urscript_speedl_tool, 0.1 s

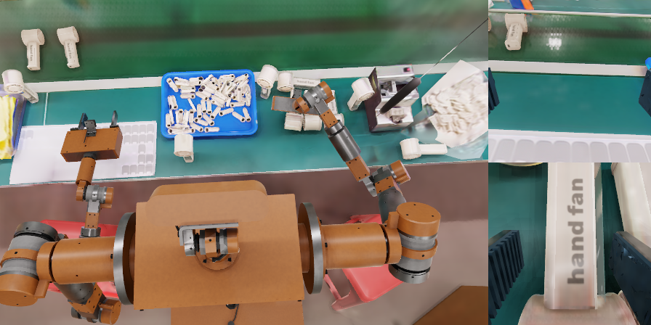R 175 1211 580, 4 91 42, 99 1 -13, 54. L -459 1108 493, -6 35 94, 100 -3 7, 88. Camera 1253, 0 96 29, 100 0 0

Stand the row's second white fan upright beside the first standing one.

speedl(in_tool([0.008, 0.004, 0.045, 0.00, 0.00, 0.00]), a=5) # right
rq_move(105) # right
speedl(in_tool([0.000, 0.000, 0.000, 0.00, 0.00, 0.00]), a=5) # left
rq_move(0) # left
